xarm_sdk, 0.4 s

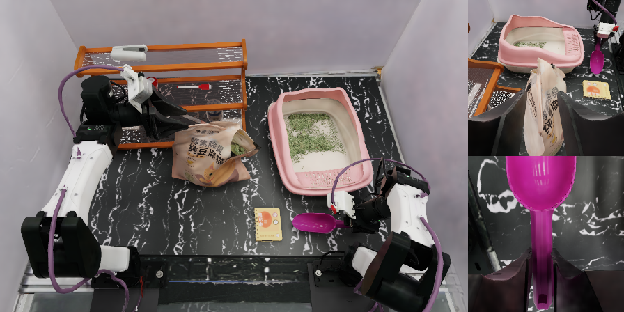R 127 -326 47, 5 43 -90, 99 -12 0, 21. L 314 143 313, 18 -98 -4, -98 -18 0, 39. Camera -166 10 934, 51 1 -86, 0 -100 -1
right.set_servo_cartesian([126.9, -325.6, 47.1, -179.9, -25.5, 83.3])
right.set_gripper_position(204)
left.set_servo_cartesian([313.6, 143.1, 312.9, -176.4, -87.5, -83.4])
left.set_gripper_position(381)

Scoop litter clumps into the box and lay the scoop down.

right.set_servo_cartesian([124.9, -333.3, 28.4, -179.9, -24.0, 84.5])
right.set_gripper_position(385)
left.set_servo_cartesian([313.7, 148.2, 322.6, -230.9, -86.5, -27.0])
left.set_gripper_position(378)
